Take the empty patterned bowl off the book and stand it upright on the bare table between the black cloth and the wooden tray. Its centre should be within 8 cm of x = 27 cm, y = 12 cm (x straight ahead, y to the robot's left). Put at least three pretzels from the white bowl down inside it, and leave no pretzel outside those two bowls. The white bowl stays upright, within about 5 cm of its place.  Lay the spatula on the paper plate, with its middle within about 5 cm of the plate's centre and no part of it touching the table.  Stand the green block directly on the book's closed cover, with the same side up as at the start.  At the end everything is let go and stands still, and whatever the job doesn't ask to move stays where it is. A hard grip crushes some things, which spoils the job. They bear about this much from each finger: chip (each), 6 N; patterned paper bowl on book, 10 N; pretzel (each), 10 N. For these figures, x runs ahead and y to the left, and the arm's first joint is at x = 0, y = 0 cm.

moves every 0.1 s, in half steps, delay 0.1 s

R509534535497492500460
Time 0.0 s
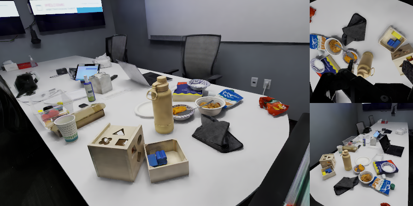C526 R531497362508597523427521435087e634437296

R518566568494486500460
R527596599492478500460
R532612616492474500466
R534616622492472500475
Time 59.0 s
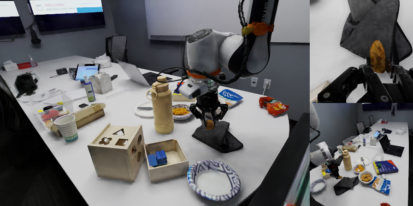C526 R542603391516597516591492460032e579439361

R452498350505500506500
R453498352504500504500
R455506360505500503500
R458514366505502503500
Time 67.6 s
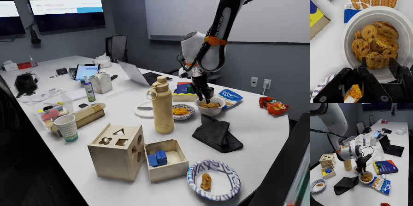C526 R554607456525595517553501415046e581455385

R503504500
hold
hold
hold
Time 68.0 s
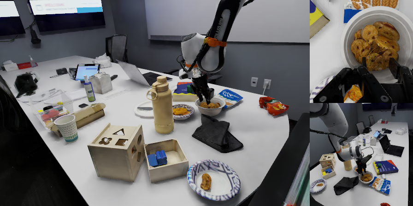C526 R555608456526595517554500416046e581456386

hold
hold
hold
hold
hold
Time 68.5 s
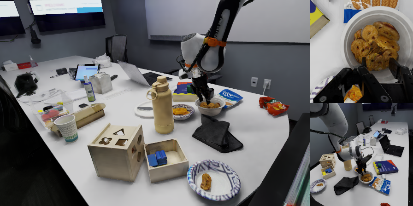C526 R554608456526595516554500416046e581456386

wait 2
R501508501500498500500
R501518501500496500500
R501530501500494500500
R503540503500492500500
R501540504500492500500
R498538510503492500500
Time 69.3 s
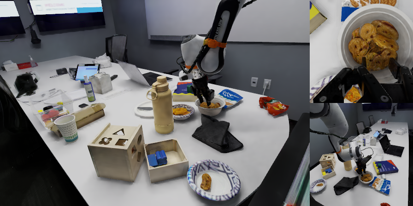C526 R555610455527595515554498416046e580457387

R496534514504492502500
R495532515505494503500
R495526515505494503500
R496520514505494503500
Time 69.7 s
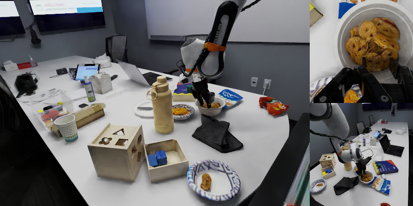C526 R555613454527595514555497417046e580460388

R496514514507494502500
R496512514507494502500
R496512514507496502500
R495512512505496503500
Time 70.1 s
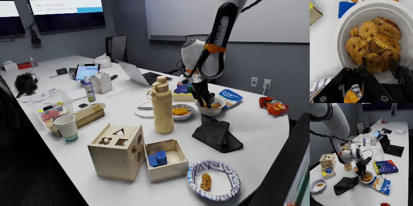C526 R555614455527595515556497417046e580460389

R495510510
R495508507
R497504503
hold
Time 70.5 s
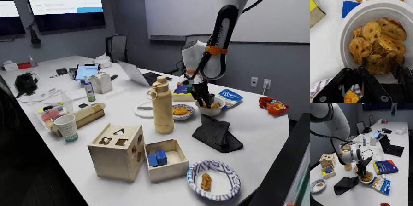C526 R555616456525595517557499418046e579461389

hold
hold
hold
hold
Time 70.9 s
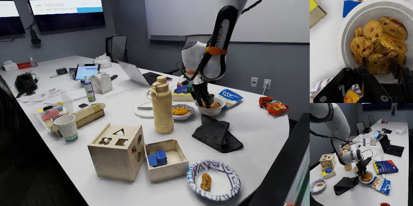C526 R554616456525595517557500418046e579462389

hold
R501498499500500500493
R500498500500500500493
R500498500500500500495
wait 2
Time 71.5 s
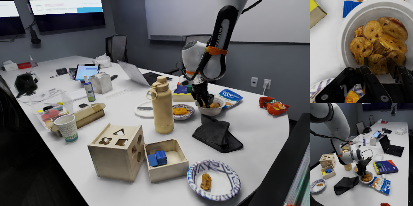C526 R554616456525595517557500418040e579461389

hold
R500492500
R500486500
R500462500
R501440499
R503420497
R506408489
R511428479495500497500
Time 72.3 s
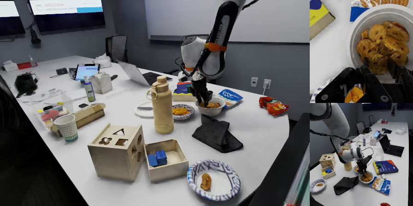C526 R553610459524595520557503418040e580459387

R513450472492500497500
R514474468492500497500
R513488470490500498500
R513494472490500498500
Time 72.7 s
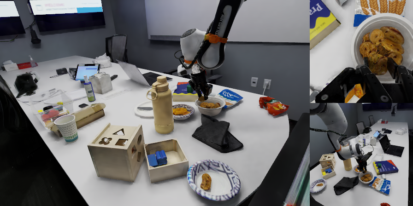C526 R553603460525594521557503418040e582454384

R511492474490500498500
R510490481493500498500
R505490488
R503492495
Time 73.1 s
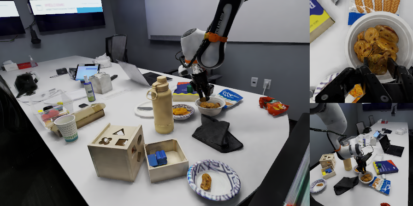C526 R554603457526595518557500418040e582454384

R500496497
hold
hold
R500504503
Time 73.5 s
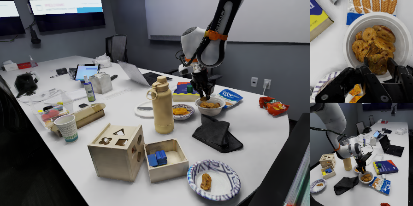C526 R555602456526595517557499418040e583452383

R500504503
R500504503
R500504503
R500504503
R500504503
R500504503
R495498480500502500500
R492492459501504501500
R484486413500514503500
R476476374501524504500
R469472345503530506500
R468470330503534506500
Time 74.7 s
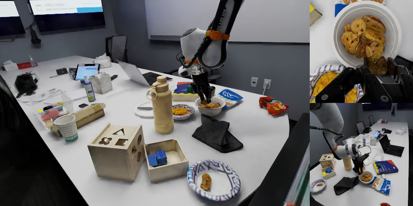C526 R553603445526595514552498415040e582450380

R471474324503536506500
R474480324503538506500
R477486327504538507500
R477490330504538507500
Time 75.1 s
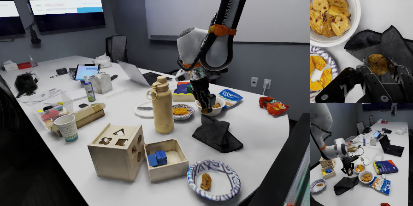C526 R548602420527596509537498407040e581444371

R475492332504538507500
R472494334505538509500
R471494336505538509500
R469494337504538510500
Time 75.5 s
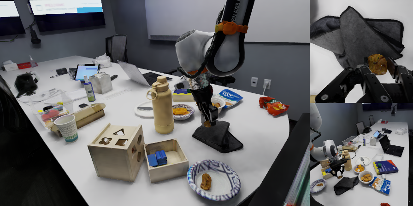C526 R545603395528596504521498402040e579440363

R469494337504540510500
R471494338504540510500
R469496340505540509500
R469498340505538509500
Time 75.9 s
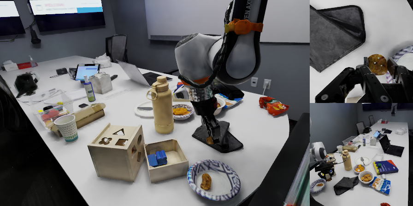C526 R541604370526597499503498400040e576439357

R470508352505536509500
R471518365504536510500
R478540407504526507500
R483560440503518506500
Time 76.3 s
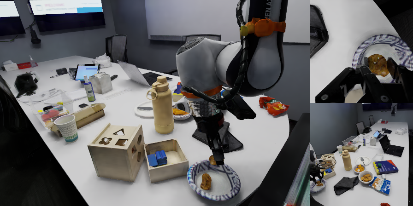C526 R537605348523597497487500401040e571439351

R487574471501510504500
R488582489500506503500
R486578499
R483570502
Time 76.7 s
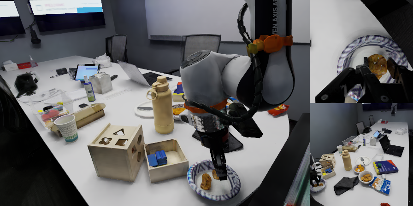C526 R538613342522597496482500402040e564443350

R480550502
R480534502
R480520502
R480512502504502504500
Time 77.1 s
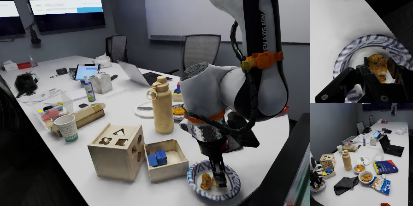C526 R538619342523597494481499402040e557449352

R483510502504502504509
R484508501503500506509
R487508501501500504506
R493508501
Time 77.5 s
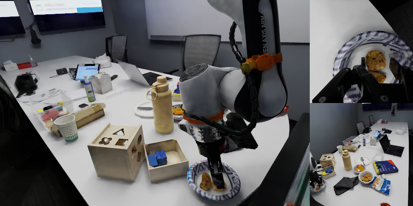C526 R536619343521598495481499402048e556450351

R496506501
hold
hold
hold
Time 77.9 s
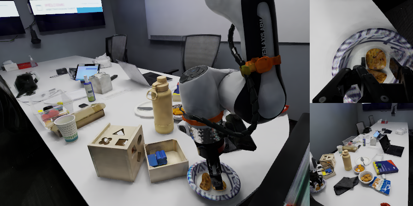C526 R535620343521598495481499402048e556450352

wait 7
R501454501
R503412503
R514382533502508496472
R535364568503516492472
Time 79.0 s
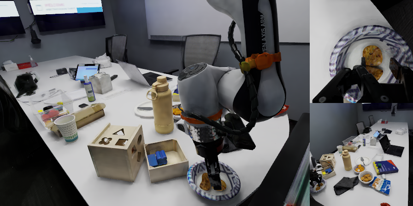C526 R533617342520598494480498402047e559448352

R556386616506530486476
R573414641507540483486
R580446652504546480495
R578466650501548480500
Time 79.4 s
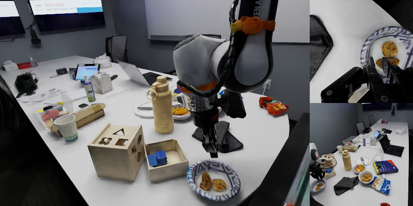C526 R537603358523597495465503406021e574438353

R573478650498548480500
R564482649498548480500
R556484649498550480500
R551488647497550481500
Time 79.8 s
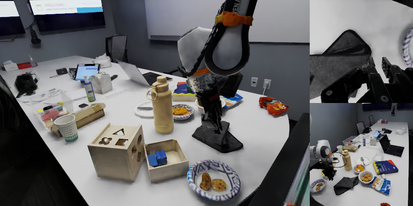C526 R548599382529595491443510418021e580437357

R549494644497552481500
R549500644494552481500
R549504644494554481500
R546504644494556481500
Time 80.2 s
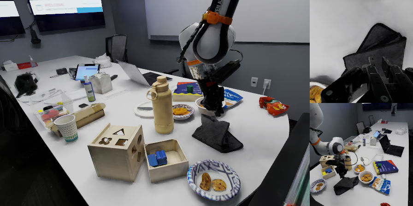C526 R556596405534593486426517435021e582439364

R542506645494556481500
R540506647495556483500
R537510647495556483500
R537516647495558483500
